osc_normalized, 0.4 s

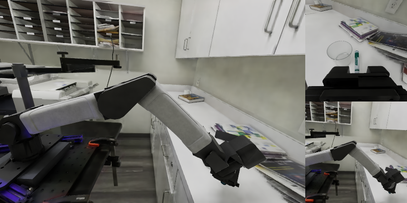R 630 45 43, 58 59 -56, 76 -65 10, 13. Camera 338 -290 431, 3 95 -32, 100 0 7

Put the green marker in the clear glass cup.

[-0.009, -0.001, 0.185, -0.127, -0.105, 0.085, 1.00]
